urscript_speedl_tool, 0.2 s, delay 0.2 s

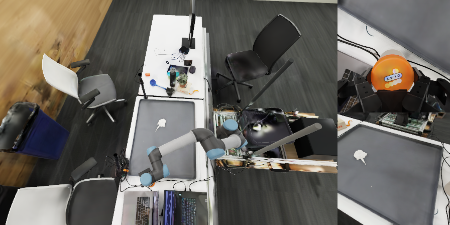R -143 1362 71, 0 100 0, 88 0 47, 67. Camera 1502, 0 89 45, 100 0 0

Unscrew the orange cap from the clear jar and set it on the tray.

speedl(in_tool([0.050, 0.024, -0.007, 0.00, 0.00, 0.19]), a=5)
rq_move(173)
